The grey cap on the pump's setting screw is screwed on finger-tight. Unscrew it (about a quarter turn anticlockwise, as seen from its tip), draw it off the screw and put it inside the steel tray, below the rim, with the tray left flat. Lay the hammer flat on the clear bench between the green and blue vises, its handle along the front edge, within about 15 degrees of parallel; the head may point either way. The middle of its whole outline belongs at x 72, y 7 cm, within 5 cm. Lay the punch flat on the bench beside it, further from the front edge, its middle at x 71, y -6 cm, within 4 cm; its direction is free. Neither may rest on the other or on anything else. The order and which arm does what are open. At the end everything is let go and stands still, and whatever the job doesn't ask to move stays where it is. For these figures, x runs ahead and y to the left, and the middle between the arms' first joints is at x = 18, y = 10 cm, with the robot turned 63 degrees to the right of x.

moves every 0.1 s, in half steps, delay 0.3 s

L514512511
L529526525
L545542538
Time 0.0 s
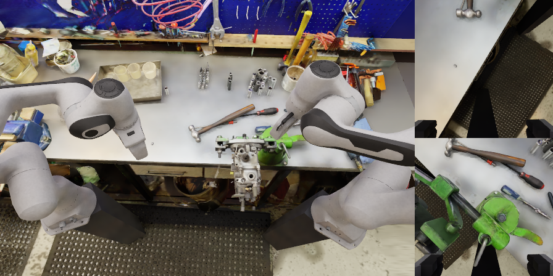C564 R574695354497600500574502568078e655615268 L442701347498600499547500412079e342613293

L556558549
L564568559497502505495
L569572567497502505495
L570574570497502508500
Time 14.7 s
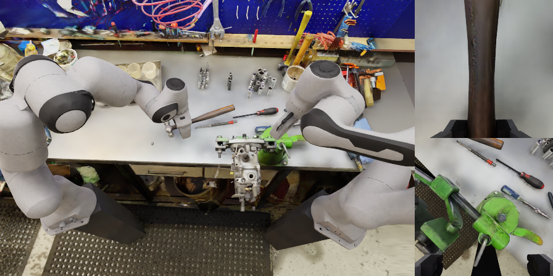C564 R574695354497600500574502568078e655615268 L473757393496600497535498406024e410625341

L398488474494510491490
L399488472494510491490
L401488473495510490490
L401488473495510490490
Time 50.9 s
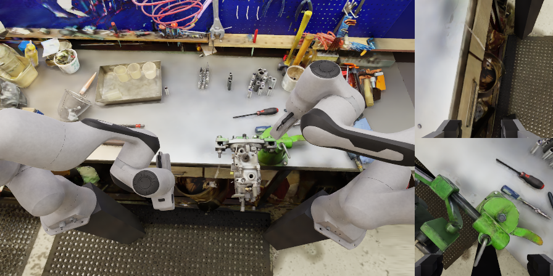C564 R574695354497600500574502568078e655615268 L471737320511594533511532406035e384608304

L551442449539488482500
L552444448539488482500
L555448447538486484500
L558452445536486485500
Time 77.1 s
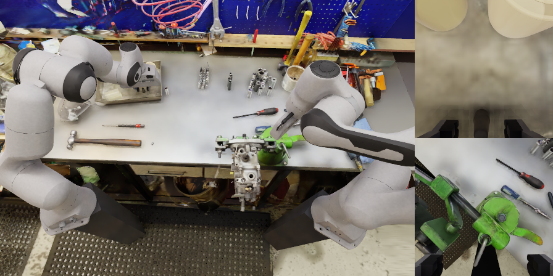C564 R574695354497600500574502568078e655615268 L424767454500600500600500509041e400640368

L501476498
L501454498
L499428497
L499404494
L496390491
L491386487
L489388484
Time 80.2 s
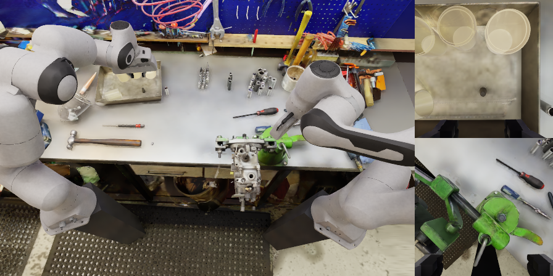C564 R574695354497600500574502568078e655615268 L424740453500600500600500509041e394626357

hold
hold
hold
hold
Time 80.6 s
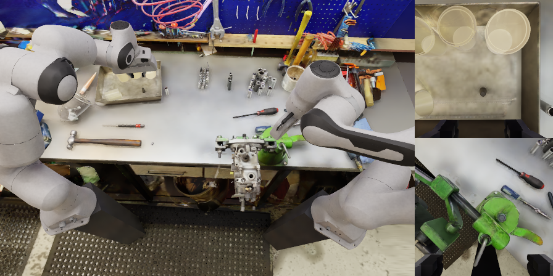C564 R574695354497600500574502568078e655615268 L424740453500600500600500509041e394626357

done
